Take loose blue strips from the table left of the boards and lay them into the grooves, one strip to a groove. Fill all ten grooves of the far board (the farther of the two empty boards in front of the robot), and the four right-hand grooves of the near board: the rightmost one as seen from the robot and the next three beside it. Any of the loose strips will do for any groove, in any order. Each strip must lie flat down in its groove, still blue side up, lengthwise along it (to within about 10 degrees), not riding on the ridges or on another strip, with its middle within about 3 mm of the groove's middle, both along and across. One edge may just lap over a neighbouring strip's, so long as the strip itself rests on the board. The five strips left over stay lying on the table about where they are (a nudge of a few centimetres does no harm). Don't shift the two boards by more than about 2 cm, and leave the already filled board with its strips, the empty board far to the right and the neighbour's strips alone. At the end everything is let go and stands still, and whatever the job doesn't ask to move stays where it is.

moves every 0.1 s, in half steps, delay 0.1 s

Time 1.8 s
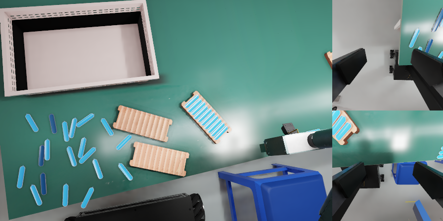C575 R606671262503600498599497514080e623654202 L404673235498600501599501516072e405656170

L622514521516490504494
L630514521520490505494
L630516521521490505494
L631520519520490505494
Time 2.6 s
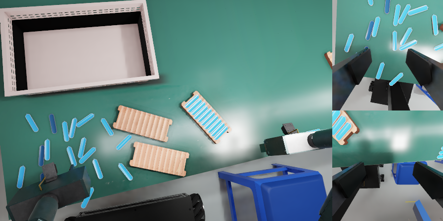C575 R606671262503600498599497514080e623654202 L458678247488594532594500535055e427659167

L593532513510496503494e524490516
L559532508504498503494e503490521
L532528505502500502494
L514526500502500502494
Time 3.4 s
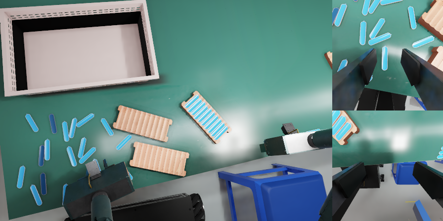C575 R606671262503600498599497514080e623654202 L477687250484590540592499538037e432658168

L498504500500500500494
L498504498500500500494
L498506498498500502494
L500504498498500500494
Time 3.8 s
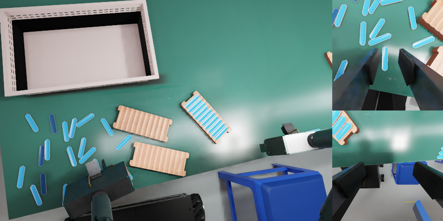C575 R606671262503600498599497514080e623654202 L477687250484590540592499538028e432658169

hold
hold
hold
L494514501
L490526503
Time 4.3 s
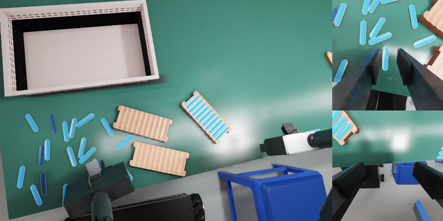C575 R606671262503600498599497514080e623654202 L477688250485590540592499538025e431658168

L490538501500502502500
L492546499500504500500
L494536497
L496522497
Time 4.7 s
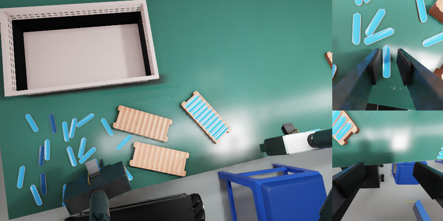C575 R606671262503600498599497514080e623654202 L475695250485590541593499536025e428660166

L498510500500500502495
L500502500500500502495
L502500500500500500494
L502502500500500498495
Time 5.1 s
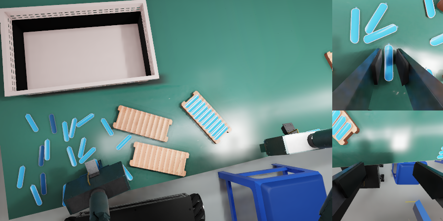C575 R606671262503600498599497514080e623654202 L475697250484590540593500537020e428660166

L500502500500500498494
L500500498500500500495
L500500498498500500495
L500500500500500500495
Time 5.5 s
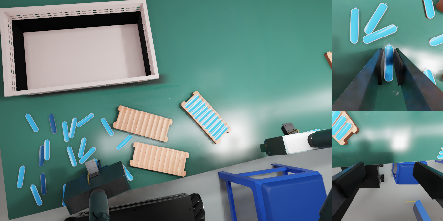C575 R606671262503600498599497514080e623654202 L475697250485590541593499537013e427660166

L500500500500500500495
L500500500500500500495
L500500500500500500495
L502486498500500500507
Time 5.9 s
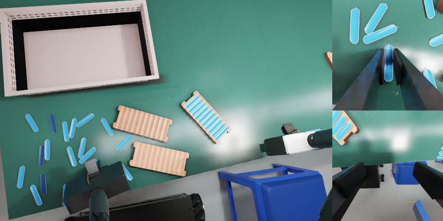C575 R606671262503600498599497514080e623654202 L475697250485590541593499537012e428660166

L502472500
L522458503501506496500
L544444506499514492500
L578458509502524486500
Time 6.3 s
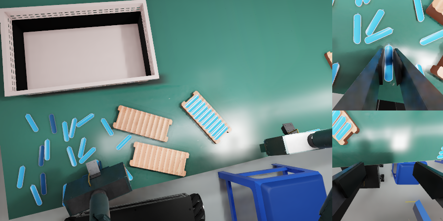C575 R606671262503600498599497514080e623654202 L478691250488591540594498534012e429659167

L607476511503532480500
L618484509501536478500
L620488509503538476500
L616492508501538478500e506484527
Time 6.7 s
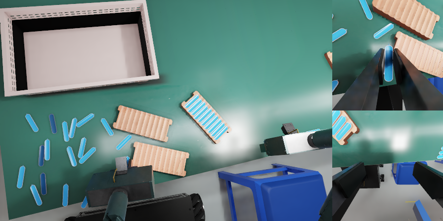C575 R606671262503600498599497514080e623654202 L505685252517589541598480505012e435656172

L616494510501536478500e509480534
L599494512504528484500
L584498506502520488500
L562504505501514492500
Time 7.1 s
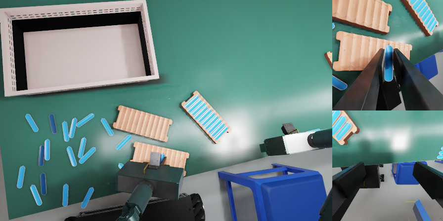C575 R606671262503600498599497514080e623654202 L525685254536586537593468485012e437653176

L540508504500506498500
L526510500e504488515
L518512499e498492512
L508506501
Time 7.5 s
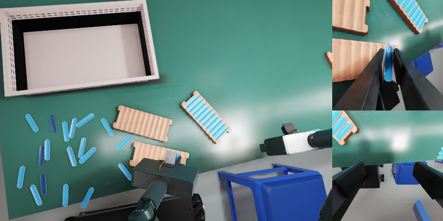C575 R606671262503600498599497514080e623654202 L535686254540585535592465480012e441650178

hold
hold
hold
L506506503
L511514506
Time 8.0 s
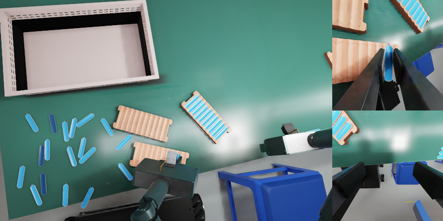C575 R606671262503600498599497514080e623654202 L535688254539585535592466480012e441650179

L512516502
L514514498
L512512498
L510508497
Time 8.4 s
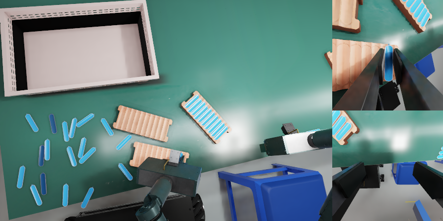C575 R606671262503600498599497514080e623654202 L538691254539585535592466480012e443649179

L508506497
L507504497
hold
hold
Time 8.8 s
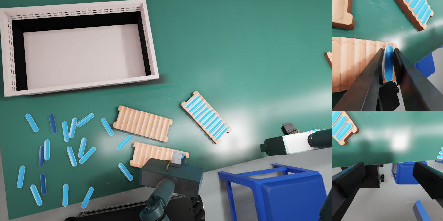C575 R606671262503600498599497514080e623654202 L539692254539585535592466480012e443649179

hold
hold
L502500502
L504500501500498498500
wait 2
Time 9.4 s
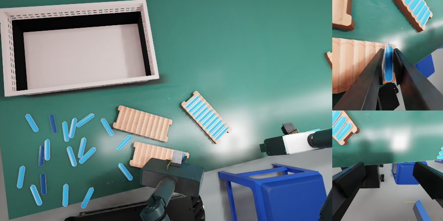C575 R606671262503600498599497514080e623654202 L540692254540585535592465481012e443649179

hold
hold
L500500500500500500514
L500500500500500500512
hold
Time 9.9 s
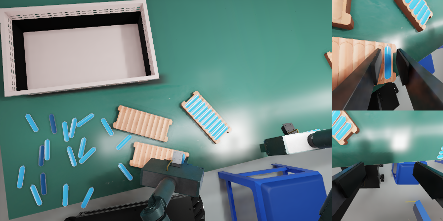C575 R606671262503600498599497514080e623654202 L540692254540585535592465481024e443649179

hold
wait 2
L494488499
L488474496
L462474486499504506500
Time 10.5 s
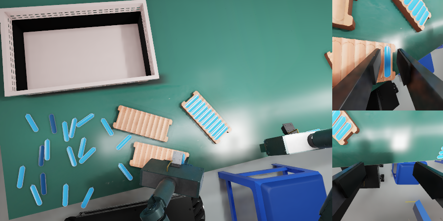C575 R606671262503600498599497514080e623654202 L539690254540585535592465481025e442649179

L434482479499506510500
L411488471498508512500
L392496464498510516500
L386500464499512518500
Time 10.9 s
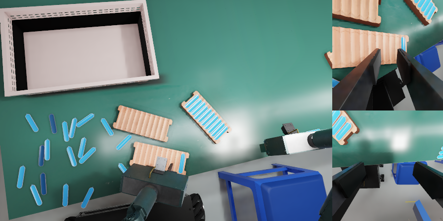C575 R606671262503600498599497514080e623654202 L520686247533589532594474476025e432653178

L386500462499516520500e445522474
L384502461497516522500e452522469
L389504460495512520500
L388506462497512520500
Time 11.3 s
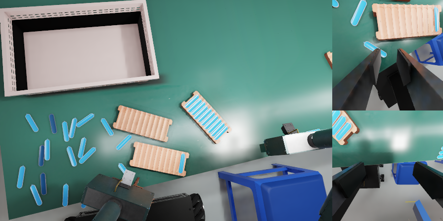C575 R606671262503600498599497514080e623654202 L498686239523593527593487466025e420656174

L388506462497514518500e449518458
L404516468498510514500e463524444
L425528471499504508500
L450532481499504506500
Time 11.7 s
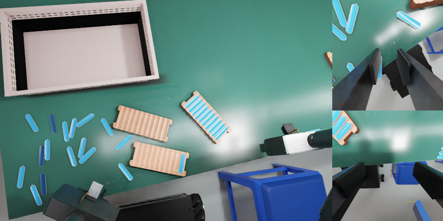C575 R606671262503600498599497514080e623654202 L476689232514596524591498458025e410660166

L471530490e497514463
L489524494e514518460
L501520494502500498500
L500508498
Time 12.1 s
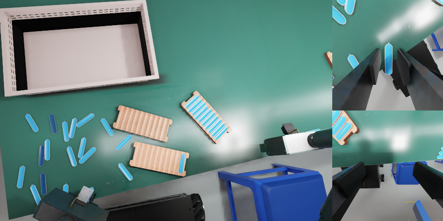C575 R606671262503600498599497514080e623654202 L471695230512596525590499457025e407662159

L498504498e507504491
Le509502495
hold
hold
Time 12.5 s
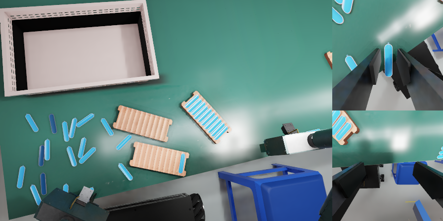C575 R606671262503600498599497514080e623654202 L470696230512596525590500457025e407663157

hold
L500504500
L500510500500498500500
L500512500e519508480
L498510500e523510477
L503506496498498500495
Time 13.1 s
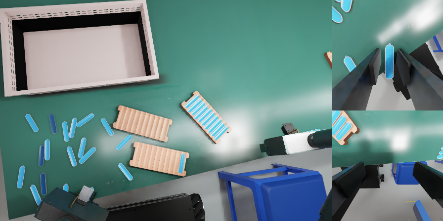C575 R606671262503600498599497514080e623654202 L470697230512596526590500457025e409664155

L500502498500500500495
L500500500500500500494
L500500500500500500494
L500500500500500500494
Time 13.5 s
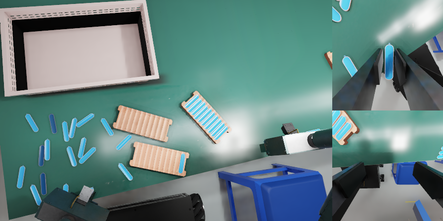C575 R606671262503600498599497514080e623654202 L470697230512596526591500458017e410664154

L500500500500500500494
L500500500500500500495
L500500500500500500495
L500500500500500500495
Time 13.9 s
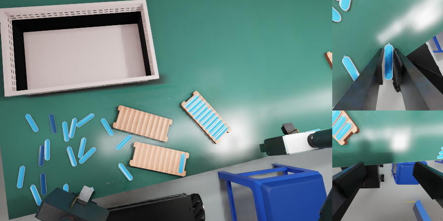C575 R606671262503600498599497514080e623654202 L470697230512596526591500458012e410664154

L500500500500500500495
L502486500500500500507
L502474500
L519460509501498496500
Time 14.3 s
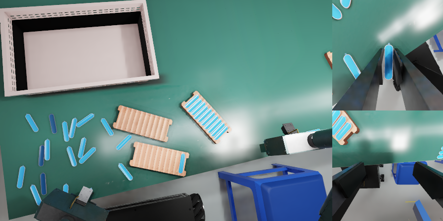C575 R606671262503600498599497514080e623654202 L470696229511596525591501458013e412664155

L538446518499496494500e555494526
L570462530497494492500e574488537
L601478543496492485500
L607488545496490485500
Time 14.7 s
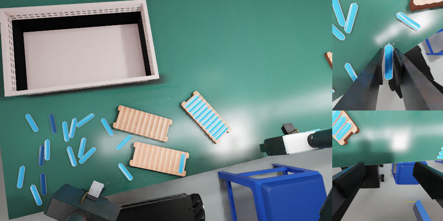C575 R606671262503600498599497514080e623654202 L482688234516596524592495462013e422662161

L607492545496488483500
L607496543494488483500e541468552
L607498543494488483500e530464561
L602498547496488485500
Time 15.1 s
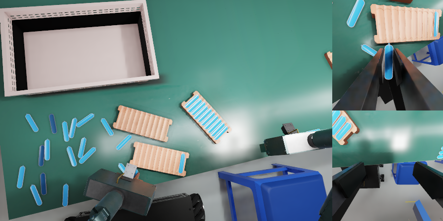C575 R606671262503600498599497514080e623654202 L505687244526594522594480471012e435656171

L603500545494488485500
L592502537495492489500e512450568
L572502534499496494500e496446574
L547510527
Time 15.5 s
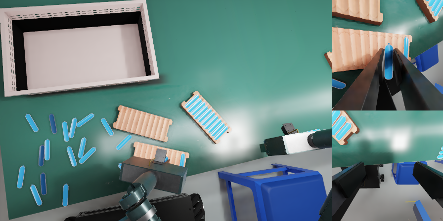C575 R606671262503600498599497514080e623654202 L527687252535591521593469479012e442647182

L530516516500498500500
L521516505
L516512500
L512510498
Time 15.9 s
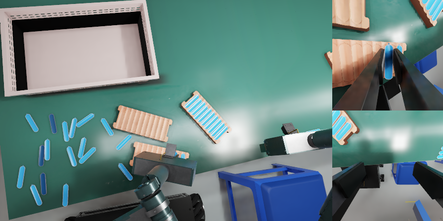C575 R606671262503600498599497514080e623654202 L534691255535591521593469480012e442641189

L510508499
L508506499
L504502499
hold
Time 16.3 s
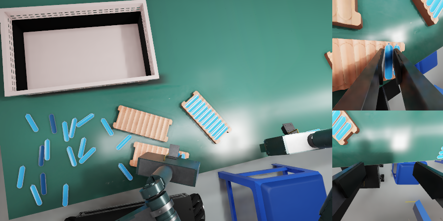C575 R606671262503600498599497514080e623654202 L536692255535591521593469480012e442640190

hold
hold
hold
L502500500500500500514
L500500500500500500512
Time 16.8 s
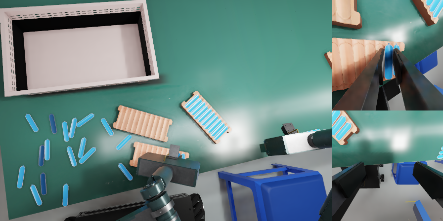C575 R606671262503600498599497514080e623654202 L536692255535591521593469480017e442640190

hold
hold
hold
hold
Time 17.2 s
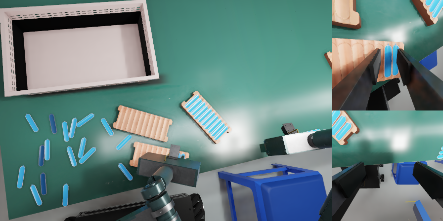C575 R606671262503600498599497514080e623654202 L536692255535591521593469480025e441640191

L496488499
L490474499
L461474490502498502500
L434480483501496504500
L411492475499494508500e451538473
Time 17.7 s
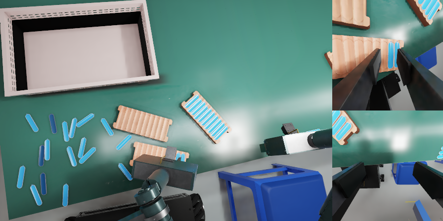C575 R606671262503600498599497514080e623654202 L531687253534592521593470481025e437642190

L393498473500492512500e447544462
L389500468500490512500
L385502468500488512500
L383502467500490514500
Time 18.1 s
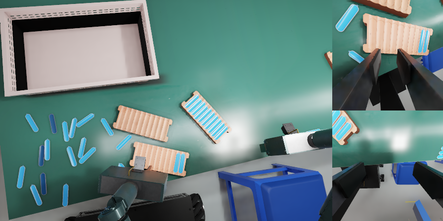C575 R606671262503600498599497514080e623654202 L507686247524594524597479487025e425649184

L383502467500490516500e456534451
L383504469500488514500e464536442
L388506464500488512500
L386508466500490514500
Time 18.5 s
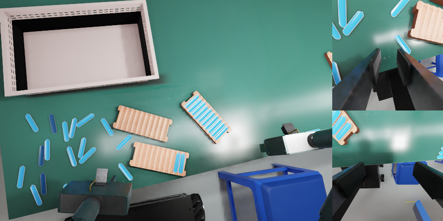C575 R606671262503600498599497514080e623654202 L478687239509596526600491496025e413656173

L387508468500492512500e456524443
L405516474501494508500e469526437
L427528475497494506500
L452530485
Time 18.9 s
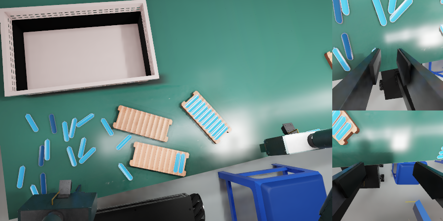C575 R606671262503600498599497514080e623654202 L459689234501596526600498501025e405660164

L473530490
L487524494502500500500e505514464
L496518497504500501500e517516464
L503510496
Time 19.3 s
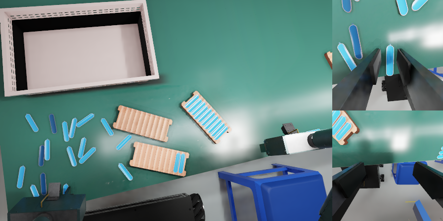C575 R606671262503600498599497514080e623654202 L454695232500596528600500502025e401662157

L501504496
hold
hold
L500506502
L500512502
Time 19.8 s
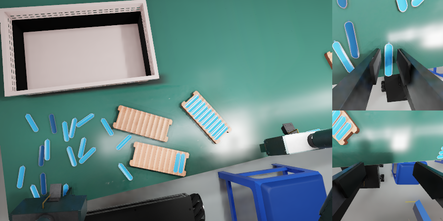C575 R606671262503600498599497514080e623654202 L454696232500596528600499502025e402663155

L500512500
L500510498e514508484
L500504500500500500495e516508486
L502502498500500500495
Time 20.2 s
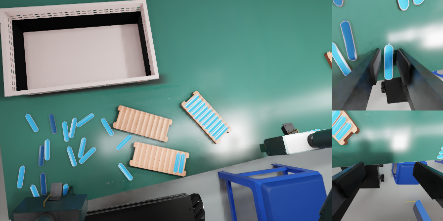C575 R606671262503600498599497514080e623654202 L454697233500596528600499502022e403663154

L500500500500500500494
L500500500500500500494
L500500500500500500494
L500500498500500500494
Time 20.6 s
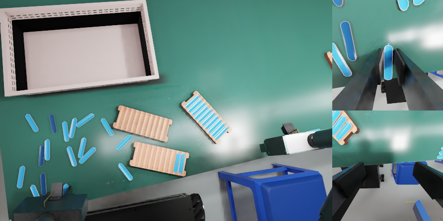C575 R606671262503600498599497514080e623654202 L454697233500596528600500502015e404664153

L500500500500500500495
L500500500500500500495
L500500500500500500495
L500500500500500500495
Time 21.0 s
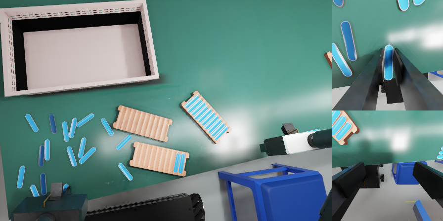C575 R606671262503600498599497514080e623654202 L454697233500596528600500502012e404664153

L502482500500500500507
L504468501
L529456512500502498500
L556448520501504494500
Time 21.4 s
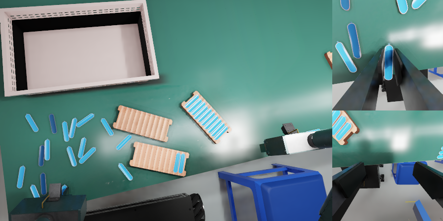C575 R606671262503600498599497514080e623654202 L454693233499596527600500502013e406663156

L593462531501508490500e578494537
L616482539500510488500e585488540
L626492538498512486500
L624494540500512488500
